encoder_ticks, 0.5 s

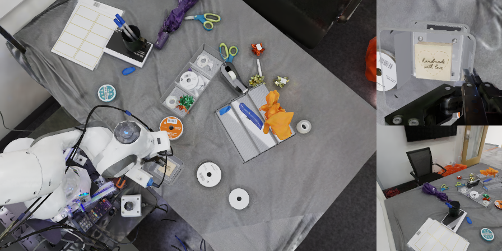R joints -14 -23 -20 -170 -30 151 -20, 288 -180 176, 2 -15 -99, -19 97 -15, 3. Camera 264 -367 1351, 17 16 -97, 70 -72 0
1890,1782,1821,117,1710,3764,1822,3

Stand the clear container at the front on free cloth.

1941,1752,1893,106,1753,3735,1889,0
